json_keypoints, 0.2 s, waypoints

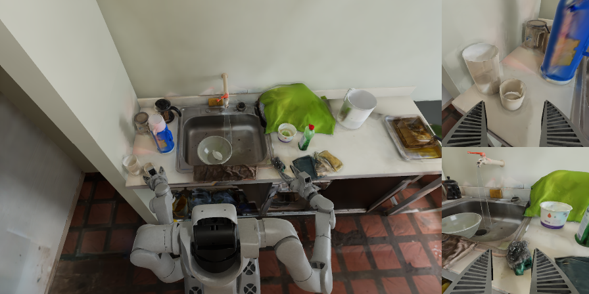R 460 -413 80, 87 31 -39, 34 -94 -1, 70. L 483 359 95, 69 39 -61, 49 -87 1, 98. Camera -199 -24 1342, 56 -1 -83, -5 -100 -2
{"right": {"points": [356.3, -450.3, 126.5, 445.3, -370.4, 80.4, 475.6, -455.4, 79.7]}, "left": {"points": [400.2, 313.0, 168.7, 512.4, 307.8, 96.1, 453.9, 410.6, 94.7]}}

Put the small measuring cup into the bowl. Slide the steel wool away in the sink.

{"right": {"points": [368.9, -458.6, 121.6, 456.9, -377.7, 75.6, 488.4, -461.5, 75.7]}, "left": {"points": [413.4, 315.6, 164.8, 525.3, 311.9, 90.9, 463.3, 414.9, 89.6]}}
